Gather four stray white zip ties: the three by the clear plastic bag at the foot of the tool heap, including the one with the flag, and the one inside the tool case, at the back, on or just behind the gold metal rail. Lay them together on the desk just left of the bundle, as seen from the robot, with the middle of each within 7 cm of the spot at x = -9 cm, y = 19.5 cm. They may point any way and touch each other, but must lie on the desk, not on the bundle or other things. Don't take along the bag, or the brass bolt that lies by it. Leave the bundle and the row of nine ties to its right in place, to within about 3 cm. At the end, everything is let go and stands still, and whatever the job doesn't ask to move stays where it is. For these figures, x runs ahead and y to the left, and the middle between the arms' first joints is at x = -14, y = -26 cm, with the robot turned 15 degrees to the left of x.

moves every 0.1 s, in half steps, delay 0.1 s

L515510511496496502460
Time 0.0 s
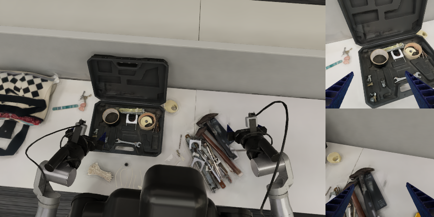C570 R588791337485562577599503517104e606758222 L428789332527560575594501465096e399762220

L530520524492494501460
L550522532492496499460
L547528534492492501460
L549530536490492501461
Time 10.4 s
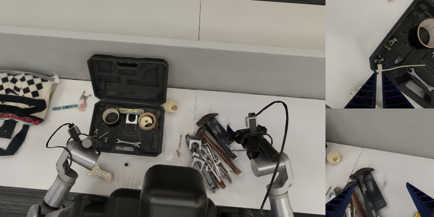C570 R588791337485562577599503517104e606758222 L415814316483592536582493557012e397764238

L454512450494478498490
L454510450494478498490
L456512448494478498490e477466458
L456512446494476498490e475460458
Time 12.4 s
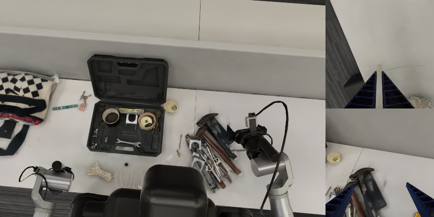C570 R588791337485562577599503517104e606758222 L386833280476596511541500591012e396753210

L500514498
L500512498
L502512500
L502512500
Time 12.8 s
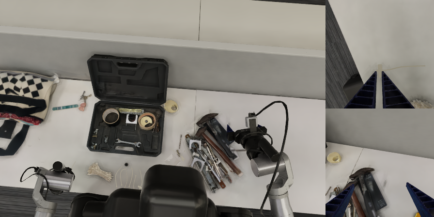C570 R588791337485562577599503517104e606758222 L386835280476596511541500591012e397754210

L502510500
L500506500
hold
hold
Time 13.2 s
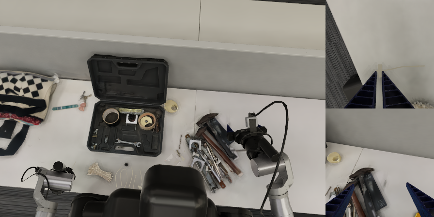C570 R588791337485562577599503517104e606758222 L386836280476597511541500591012e397754211

hold
L502500500500500500514
L502500498500498500507
L502464500
L504428502
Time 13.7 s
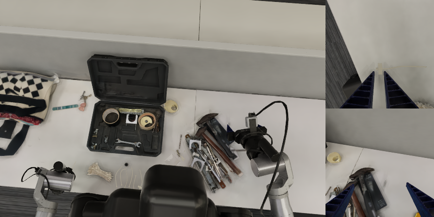C570 R588791337485562577599503517104e606758222 L387834280477597510540500592019e396753211

L525416516500514502500
L552422524500528500500
L573430536500534500500
L581436539500536500500
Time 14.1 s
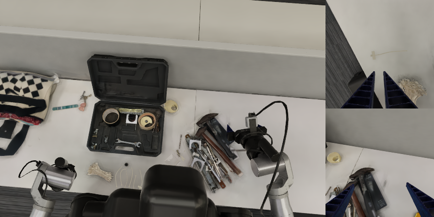C570 R588791337485562577599503517104e606758222 L396818284478597512554502584019e390749216

L578450534500534498500e455468567
L564460529500528500500e452458568
L537478515500518502500
L541484515500518500500
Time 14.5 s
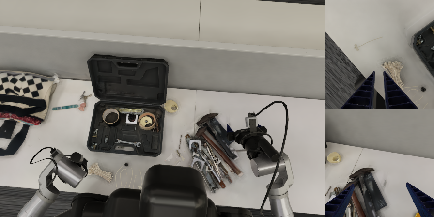C570 R588791337485562577599503517104e606758222 L409810290481597516569501572019e383744229

L555484520498522500500e478476570
L564488527500526500500e477470588
L562496527498528500500
L566504525498526498500
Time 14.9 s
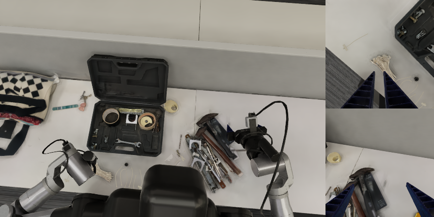C570 R588791337485562577599503517104e606758222 L421808295485597518581502559019e381742243

L564508525500524500500e512506581
L564508523498524500500e516502582
L562508523498524502500
L567508519498524500500
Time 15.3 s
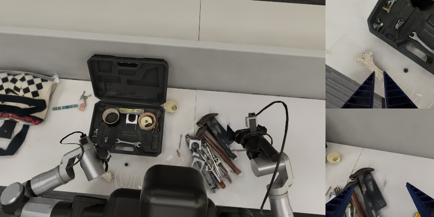C570 R588791337485562577599503517104e606758222 L434810300488597520590503544019e385745259

L567508517500524498500e533512565
L565508515500522500500e531504567
L563508513498524502500
L567508509498524500500
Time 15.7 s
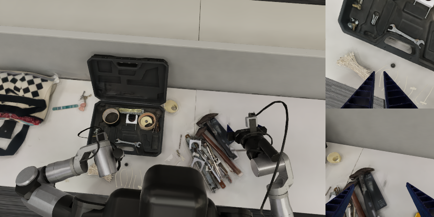C570 R588791337485562577599503517104e606758222 L449812303492598520596502527019e393749271

L568510507500524500500
L568510505500524500500e544498558
L566508505498522500500e543486562
L563508509498524502500
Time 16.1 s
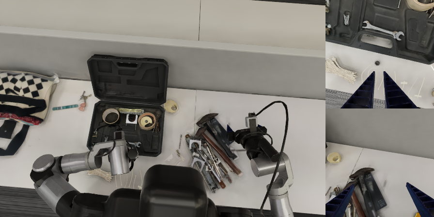C570 R588791337485562577599503517104e606758222 L463813304496598521600502509019e403753281

L568508505498524500500
L566508505500522500500
L566510507500522500500e552484548
L566510507498522500500e552474550
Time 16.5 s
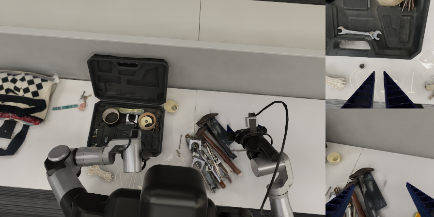C570 R588791337485562577599503517104e606758222 L478815305500598520600501492019e415753290

L563508509500524502500
L566508505500524502500
L566508505498522500500e558482533
L568508507498522500500e556474533
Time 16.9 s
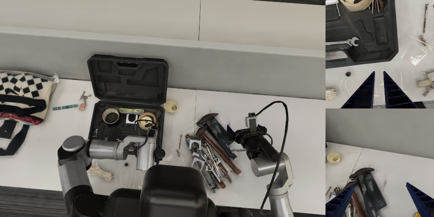C570 R588791337485562577599503517104e606758222 L492817306504598518597501474019e426751297

L565508511500522500500
L566510505500522500500
L564510505500522500500
L566510505498522500500e559484515
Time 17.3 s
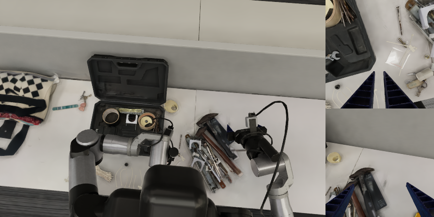C570 R588791337485562577599503517104e606758222 L506819307507598518590501457019e438748301

L566510507498522502500e561482513
L565508509500522502500
L566508505498522500500
L536506505500512500500
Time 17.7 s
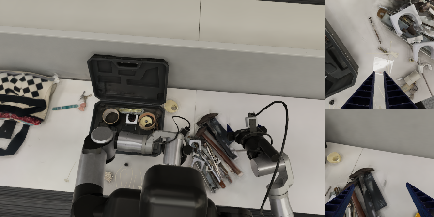C570 R588791337485562577599503517104e606758222 L521821308510598515581500441019e451746302

L528514506500508500500
L532524505500512500500
L534524503498512500500
L516512503500506502500
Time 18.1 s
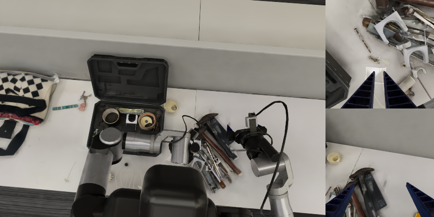C570 R588791337485562577599503517104e606758222 L527825309512598513576500435019e456746302

L504514500
L502522500
L502524498
L500518498
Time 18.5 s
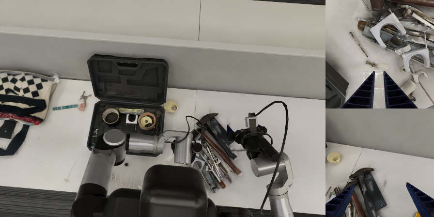C570 R588791337485562577599503517104e606758222 L528828309511598514576501434019e458747301

L500514498e502494502
L500512500e502492504
L500510502
L500512500
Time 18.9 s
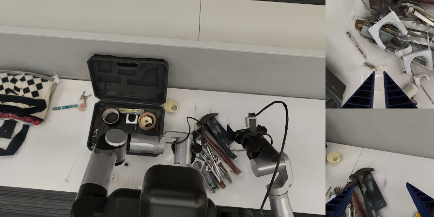C570 R588791337485562577599503517104e606758222 L528830309511598514576501435019e459747301

L502512498
L500510500
L500504498
hold
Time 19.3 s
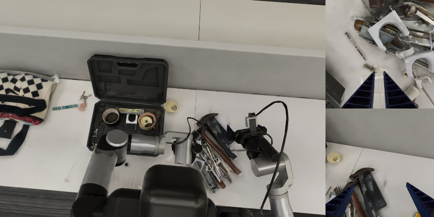C570 R588791337485562577599503517104e606758222 L529832309511598514576501434019e460747300

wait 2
L500512502498502500494
L501522508498506500494
L499524510
L500520506500504500500
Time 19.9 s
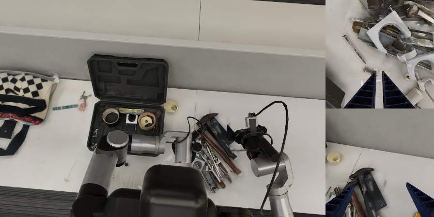C570 R588791337485562577599503517104e606758222 L529835311511599513574500432013e460748300

L500516506
L500510504
L500508502
L500510500
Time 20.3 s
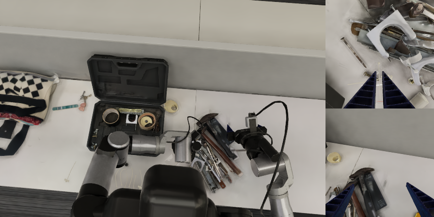C570 R588791337485562577599503517104e606758222 L529837311512598513573500431013e461749299

L498512500
L500512500e504494502
L500510502e504492502
L500506504
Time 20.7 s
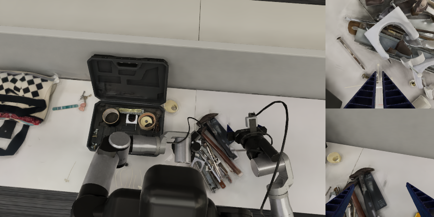C570 R588791337485562577599503517104e606758222 L529839312512598513573500431013e461749299

hold
hold
hold
hold
L500500500500502500487
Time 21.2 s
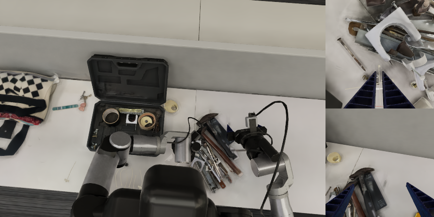C570 R588791337485562577599503517104e606758222 L529840312512598513572500431008e462749299

L500500500500502500487
hold
hold
hold
